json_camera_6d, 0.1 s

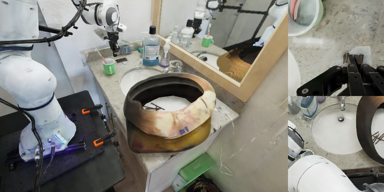R -206 -291 1013, -5 73 69, -55 -59 59, 4. Camera 565, 3 -72 -69
{"arm": {"position": [-0.206, -0.291, 1.013], "rotation": [-0.832, 0.347, -0.432, -0.552, -0.594, 0.586], "gripper": 0.004}}

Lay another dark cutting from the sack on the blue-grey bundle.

{"arm": {"position": [-0.210, -0.288, 1.034], "rotation": [-0.860, 0.320, -0.397, -0.508, -0.607, 0.612], "gripper": 0.000}}
